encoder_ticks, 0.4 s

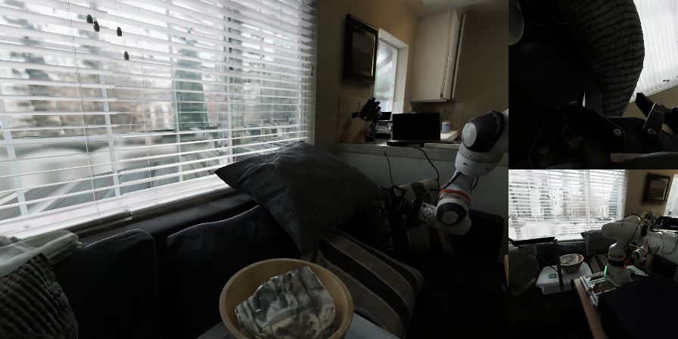R joints -62 80 -1 -72 115 87 -49, 546 -517 1, 96 12 23, -19 -28 94, 87. Camera 217 695 376, 66 -72 -20, -74 -67 -2
1345,2963,2037,1234,3362,3040,1491,87

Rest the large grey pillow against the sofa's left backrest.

1354,2961,2052,1251,3379,3066,1493,87
